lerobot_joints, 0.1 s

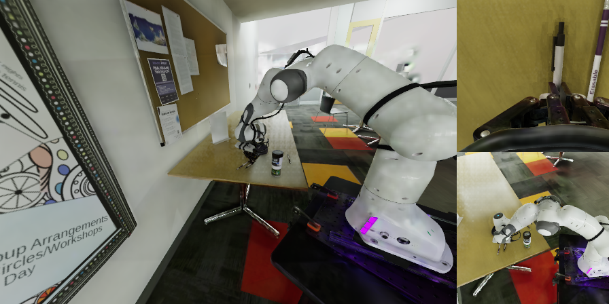R joints 2 57 -19 -92 24 145 56, 643 -184 23, -1 -1 -100, 100 5 -1, 9. Camera 58 556 590, 66 -60 -45, -69 -72 -7
{"j1.pos": 1.7, "j2.pos": 56.5, "j3.pos": -19.2, "j4.pos": -92.1, "j5.pos": 24.5, "j6.pos": 145.2, "j7.pos": 56.4, "grip.pos": 10}

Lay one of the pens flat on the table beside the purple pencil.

{"j1.pos": 1.0, "j2.pos": 57.5, "j3.pos": -18.4, "j4.pos": -91.4, "j5.pos": 25.5, "j6.pos": 145.7, "j7.pos": 56.2, "grip.pos": 0}
